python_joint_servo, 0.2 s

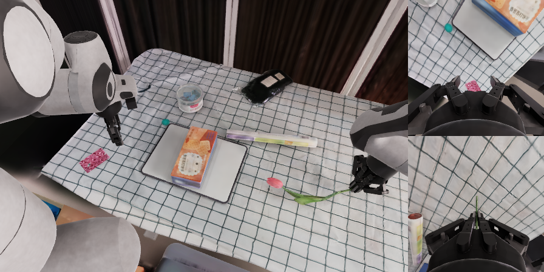R joints -2 23 -1 -127 14 143 -6, 521 -256 47, -11 14 -98, -79 -61 0, 5. L joints 36 -2 -8 -151 0 148 33, 375 452 122, -1 0 -100, -77 -64 1, 76. Camera -3 0 795, 55 24 -80, 40 -92 -1
right.servo_j([-0.029, 0.409, -0.023, -2.211, 0.236, 2.488, -0.111])
right.gripper.move(0.005)
left.servo_j([0.631, -0.038, -0.143, -2.635, 0.003, 2.590, 0.582])
left.gripper.move(0.076)

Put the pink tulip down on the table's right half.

right.gripper.move(0.000)
left.servo_j([0.683, -0.013, -0.092, -2.649, 0.000, 2.636, 0.502])
